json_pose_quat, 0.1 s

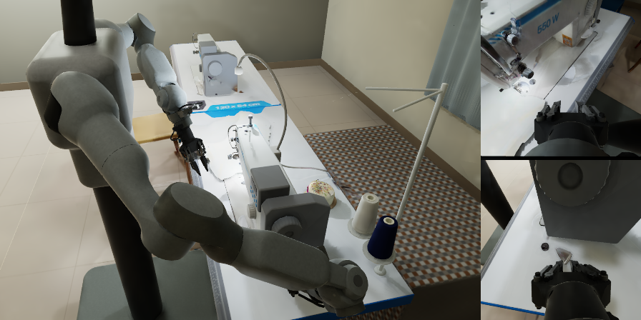R 456 -368 7, -10 60 -79, 99 16 0, 19. L 279 116 74, 31 -45 -84, -82 -57 1, 36. Camera 191 -940 857, 17 80 -57, 98 -21 0
{"right": {"position": [0.456, -0.368, 0.007], "rotation": [0.247, -0.613, -0.721, -0.208], "gripper": 0.019}, "left": {"position": [0.279, 0.116, 0.074], "rotation": [0.133, 0.851, -0.441, 0.251], "gripper": 0.036}}

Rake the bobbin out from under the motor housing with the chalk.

{"right": {"position": [0.458, -0.365, 0.008], "gripper": 0.032}, "left": {"position": [0.280, 0.116, 0.075], "gripper": 0.035}}
